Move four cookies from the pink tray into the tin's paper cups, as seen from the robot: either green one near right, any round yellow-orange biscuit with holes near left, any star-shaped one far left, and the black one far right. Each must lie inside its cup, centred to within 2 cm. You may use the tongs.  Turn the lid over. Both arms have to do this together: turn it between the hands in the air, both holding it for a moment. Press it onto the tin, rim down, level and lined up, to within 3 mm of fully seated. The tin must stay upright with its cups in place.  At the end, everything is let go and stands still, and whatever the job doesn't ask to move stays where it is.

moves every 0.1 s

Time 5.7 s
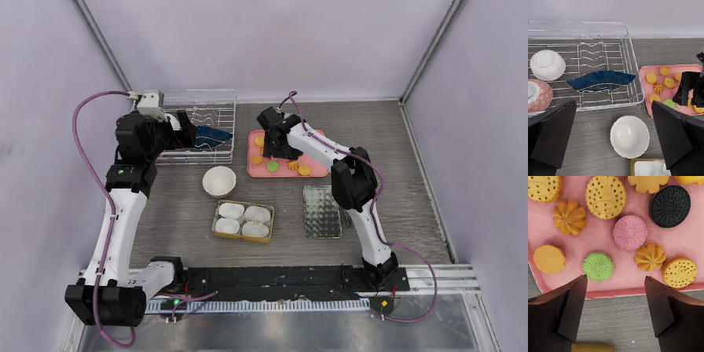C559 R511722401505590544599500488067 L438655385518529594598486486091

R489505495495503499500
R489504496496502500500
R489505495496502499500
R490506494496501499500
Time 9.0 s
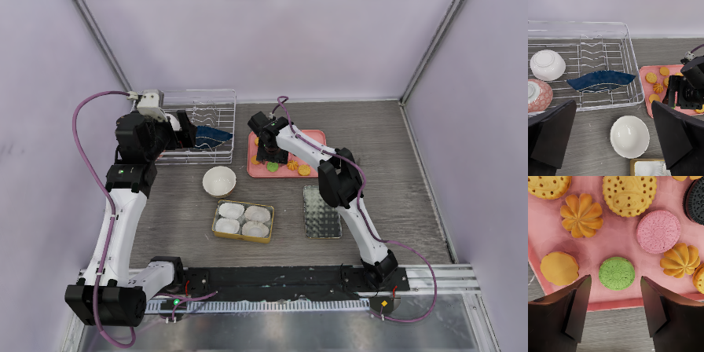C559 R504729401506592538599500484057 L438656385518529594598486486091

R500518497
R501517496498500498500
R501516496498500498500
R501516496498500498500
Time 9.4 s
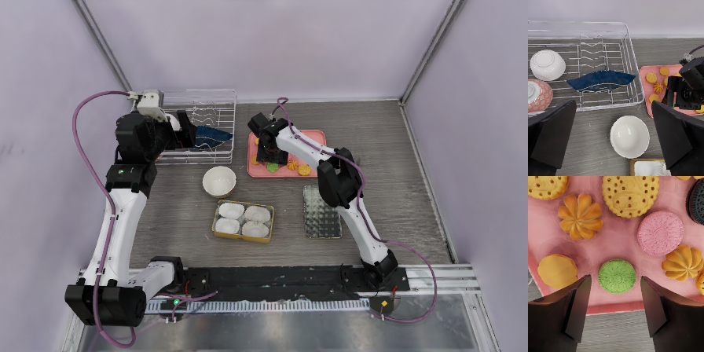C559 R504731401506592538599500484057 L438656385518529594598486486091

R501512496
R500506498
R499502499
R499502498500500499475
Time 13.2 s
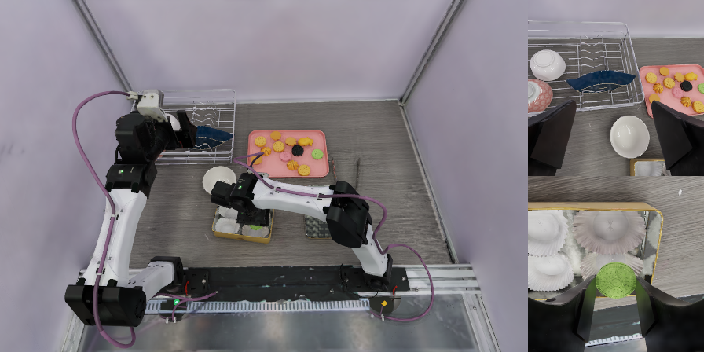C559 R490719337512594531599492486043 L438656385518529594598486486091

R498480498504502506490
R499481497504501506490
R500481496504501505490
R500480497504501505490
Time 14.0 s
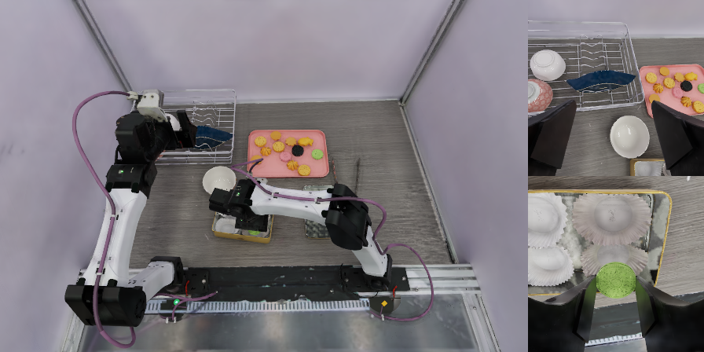C559 R489720334511594531599493485043 L438656385518529594598486486091

R502477505504501505490
R501476505504500505490
R501478505504500505490
R502484504502500503490
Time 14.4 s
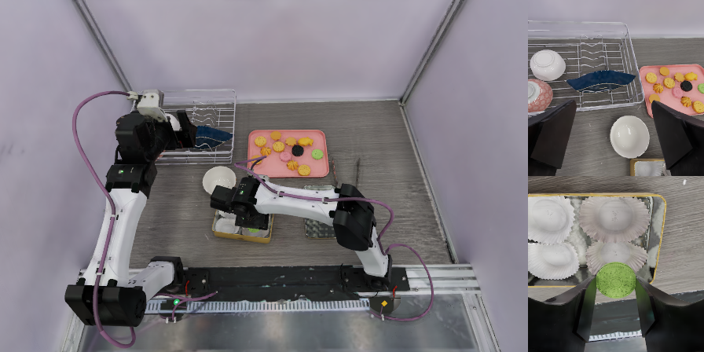C559 R488715335507594534599498485043 L438656385518529594598486486091

R502494503
R502502501
R502505501
R502505501
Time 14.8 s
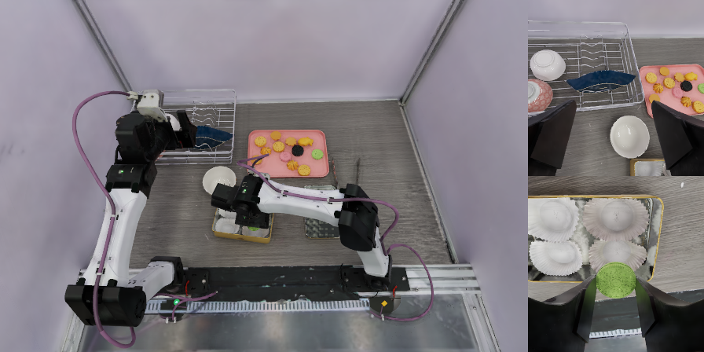C559 R488713335506593535599500485043 L438656385518529594598486486091

R502505500
R501505500
R500504499
R500504500
R500504500
R499504500
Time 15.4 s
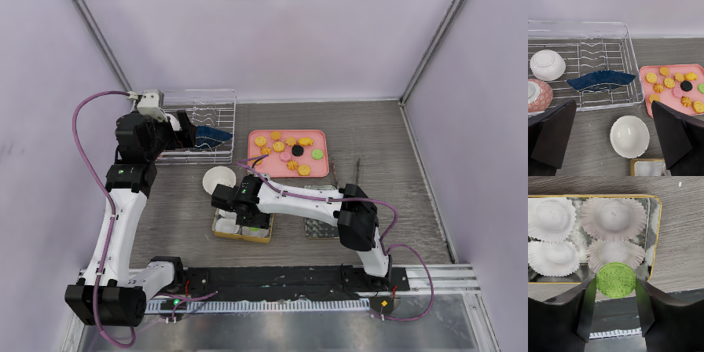C559 R489714335507594535599498485043 L438656385518529594598486486091

R499502500
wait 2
R498499500
R498499500
R498499500
R499499500
R498503500500501501490
R497507499
R497518499
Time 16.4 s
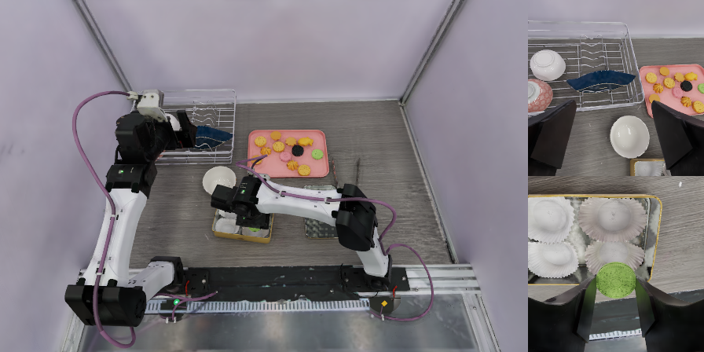C559 R489715335507594534599498485043 L438656385518529594598486486091

R497530499
R498534499
R499534499
R497526500
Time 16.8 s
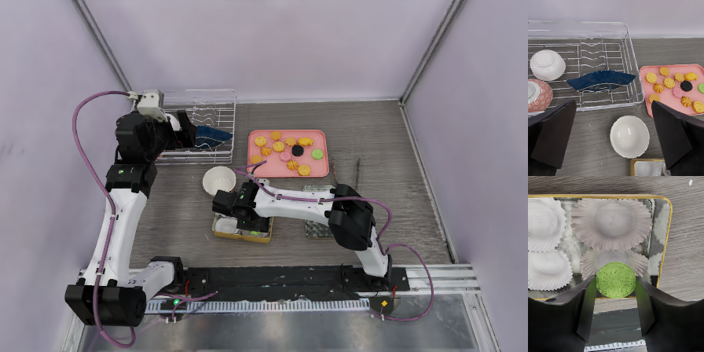C559 R489723335508594534599496485043 L438656385518529594598486486091

R497520500
R498516499
R499515499
R500513499
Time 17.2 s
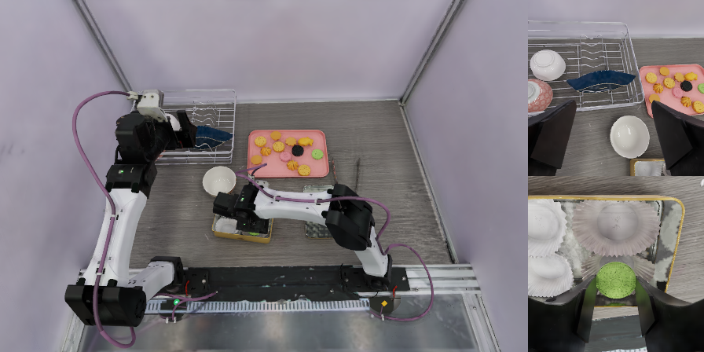C559 R488726335507594535599498485043 L438656385518529594598486486091

R501511498
R502509498
R503508498
R503508498
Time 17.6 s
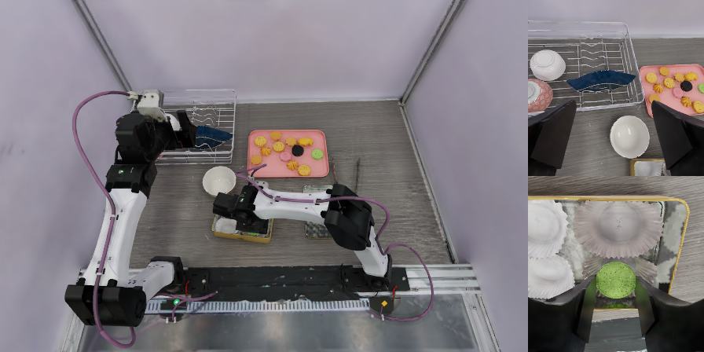C559 R488726335506594535599499485043 L438656385518529594598486486091

R503508498
R503506498500501499514
R501503499500501500506
hold
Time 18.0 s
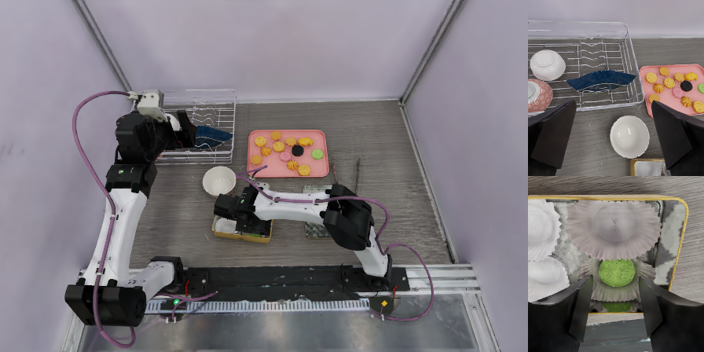C559 R489728335507594534599498485051 L438656385518529594598486486091

R500501500501501500495
hold
hold
hold
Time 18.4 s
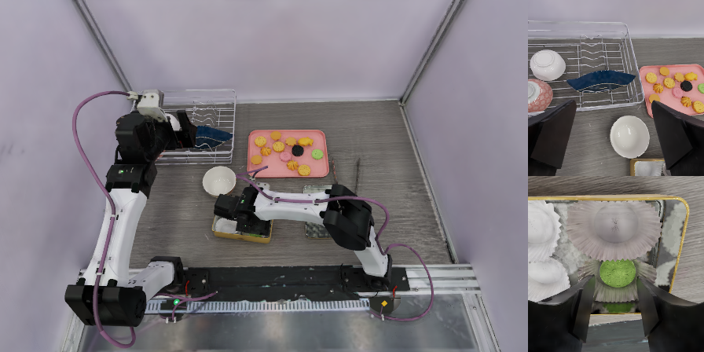C559 R488728335507594534599498484048 L438656385518529594598486486091

R501483501
R501466501
R500451512
R497440524501501502500
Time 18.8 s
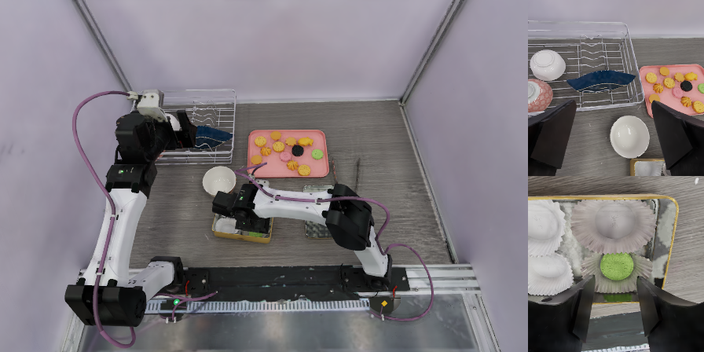C559 R487722336507594534599498483048 L438656385518529594598486486091

R501453537502501502500
R509473545
R514490548501500497500
R509495534501499497500
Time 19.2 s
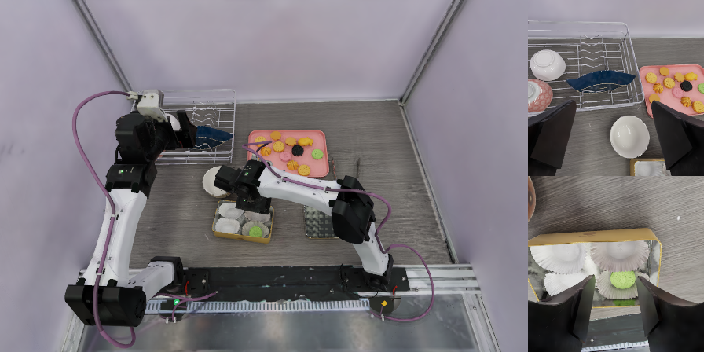C559 R490715349508593535598500478048 L438656385518529594598486486091

R505495534502498499500
R504492537503497500500
R504490545504497501500
R502490540504498502500
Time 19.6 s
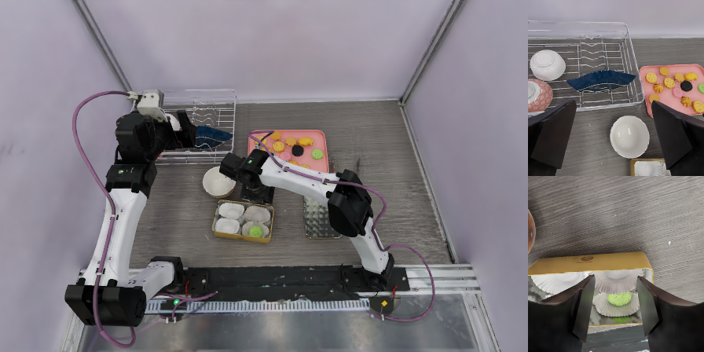C559 R493716358510593535597498478048 L438656385518529594598486486091

R504491543504499502500
R505491542505498502500
R506491548505498503500
R504491540505498503500
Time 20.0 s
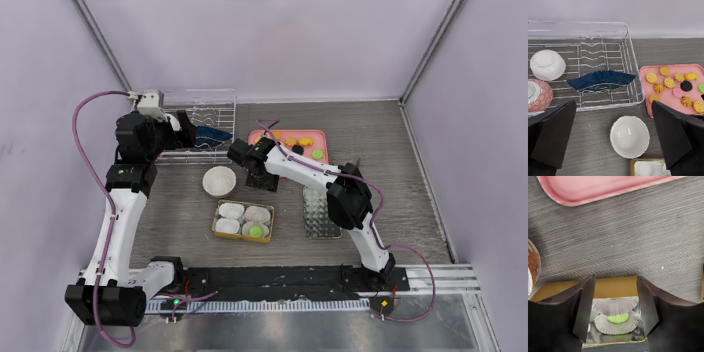C559 R497716369511593536597498476048 L438656385518529594598486486091

R506490543506498502500
R507490543506498502500
R510490548506498502500
R507490540506498502500
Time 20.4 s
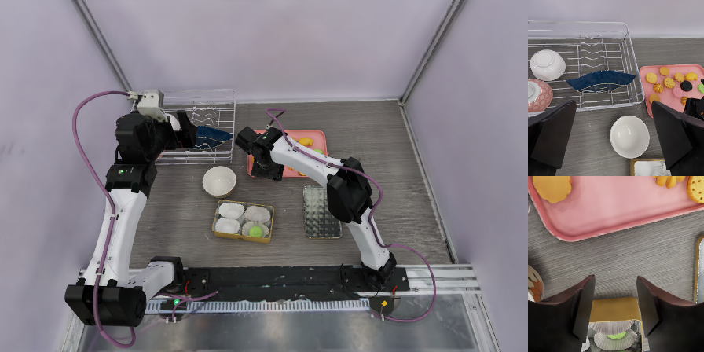C559 R501717379511592537597498475048 L438656385518529594598486486091

R512491542506499502500
R513491541507498501500
R516492546507498501500
R511491539507498501500
